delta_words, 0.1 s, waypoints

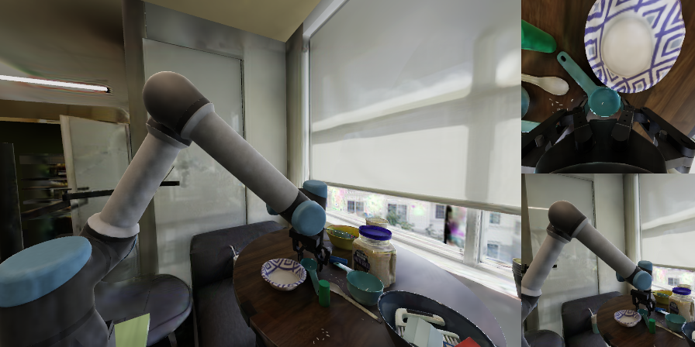R 171 367 601, 0 98 17, -78 -11 62, 58. Camera 401, 0 7 100, 100 1 0

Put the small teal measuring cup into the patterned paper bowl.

R up 30 away 10 tipnear 7 close 24
